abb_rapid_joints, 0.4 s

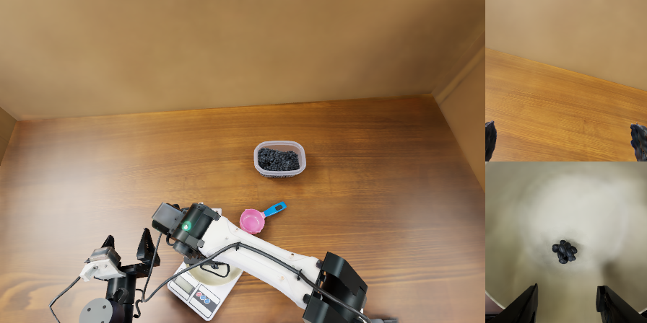R joints 58 114 99 -76 1 60, 202 70 137, -1 -1 -100, -3 -100 1, 36. L joints 4 2 2 -5 2 -14, 246 258 195, 100 3 -8, 5 -97 25, 88. Camera 71 -4 865, 47 -2 -88, -7 -100 -1
T_ROB_R: MoveAbsJ [57.9,113.9,98.7,-75.8,0.5,59.6], vmax, fine, tool0;
T_ROB_R: g_MoveTo 36.0;
T_ROB_L: MoveAbsJ [3.7,2.1,1.8,-4.6,1.9,-13.9], vmax, fine, tool0;
T_ROB_L: g_MoveTo 88.4;

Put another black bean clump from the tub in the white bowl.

T_ROB_R: MoveAbsJ [51.6,114.3,108.3,-84.6,2.6,52.0], vmax, fine, tool0;
T_ROB_R: g_MoveTo 36.2;
